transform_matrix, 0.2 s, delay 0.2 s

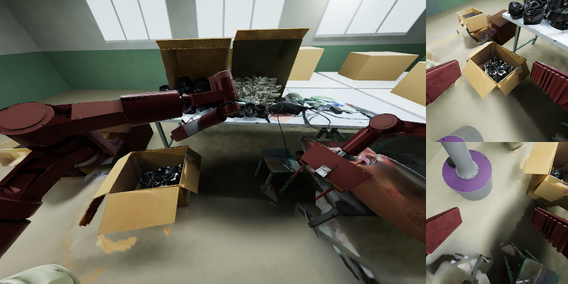R 561 -358 850, -23 48 -85, 87 49 5, 92. L 753 153 973, 44 66 -61, 77 -63 -12, 92. Base. Camera 320 -1 1306, 74 2 -67, 1 -100 -2
right matrix: -0.436 0.871 -0.226 0.561 0.726 0.489 0.484 -0.358 0.532 0.047 -0.845 0.850; gripper: 0.092
left matrix: 0.462 0.769 0.442 0.753 0.412 -0.627 0.661 0.153 0.785 -0.124 -0.606 0.973; gripper: 0.092
base: 0.000 0.000 0.000

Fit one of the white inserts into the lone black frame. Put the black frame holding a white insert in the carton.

right matrix: -0.667 0.713 -0.216 0.653 0.599 0.686 0.413 -0.294 0.443 0.146 -0.884 0.890
left matrix: 0.462 0.769 0.441 0.754 0.412 -0.627 0.661 0.153 0.785 -0.123 -0.607 0.973
base: 0.000 0.000 -0.001
